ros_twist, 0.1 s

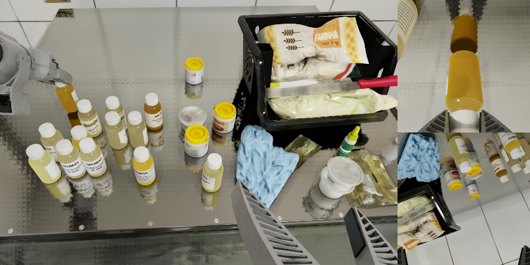R 363 -264 296, 92 1 -39, 11 95 30, 119. L 812 135 102, 66 -8 -75, 10 99 -1, 31. Camera 246 -148 547, 65 -7 -75, -7 -100 4

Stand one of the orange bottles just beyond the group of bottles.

right_twist: {linear: {x: 0.000, y: 0.000, z: 0.000}, angular: {x: 0.00, y: 0.00, z: 0.00}}
right_gripper: {position: 0.119}
left_twist: {linear: {x: -0.004, y: 0.001, z: -0.007}, angular: {x: 0.06, y: 0.01, z: -0.08}}
left_gripper: {position: 0.043}
